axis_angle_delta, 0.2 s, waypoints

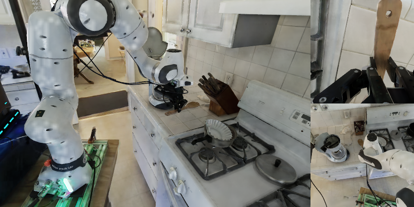R 474 336 117, 16 13 -98, -62 79 0, 22. Camera 319 -494 611, 3 88 -48, 100 -2 2

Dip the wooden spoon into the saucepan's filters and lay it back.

position: -1.0 3.3 -2.2; rotation: 0.50 -0.85 -0.19 2.8; gripper: 0.0
